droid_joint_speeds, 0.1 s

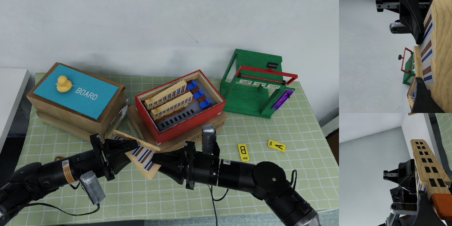R joints 32 59 -42 83 45 11, 173 -18 351, 22 95 -23, -32 -16 -93, 18. L joints -21 63 -27 62 -58 22, 206 42 332, 36 -93 3, -31 -15 -94, 26. Camera 5 2 849, 51 -7 -86, 1 -100 9

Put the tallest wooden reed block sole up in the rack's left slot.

[-0.02, -0.01, 0.01, 0.01, 0.01, -0.02, 0.94, -0.01, -0.03, -0.03, 0.06, 0.07, -0.09, 0.54]
